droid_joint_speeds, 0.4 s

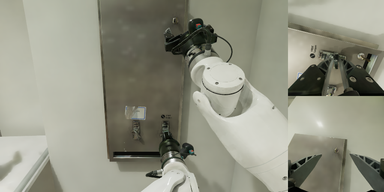R joints 7 -75 42 -61 45 21 -22, 726 -79 571, 88 14 46, 6 -98 18, 78. L joints 14 -92 -20 -50 11 48 6, 790 -47 160, 100 0 0, 0 -22 -97, 12. Camera 84 41 550, 96 0 -30, 0 -100 0

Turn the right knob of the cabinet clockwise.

[0.00, 0.00, 0.00, 0.00, 0.00, 0.00, 0.00, 0.00, -0.75, 0.02, 1.53, -0.04, 0.69, -0.18, -1.26, 0.90]
